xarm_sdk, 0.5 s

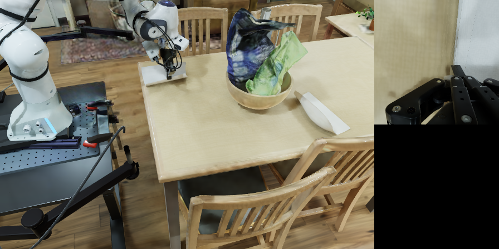R 496 213 41, -2 1 -100, -9 100 1, 1. Camera 281 -882 835, 19 68 -71, 96 -27 0
arm.set_servo_cartesian([496.4, 213.5, 40.6, 179.4, -1.3, -174.9])
arm.set_gripper_position(10)

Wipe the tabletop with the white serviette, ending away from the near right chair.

arm.set_servo_cartesian([492.0, 230.7, 38.7, 180.0, 0.1, -174.9])
arm.set_gripper_position(0)
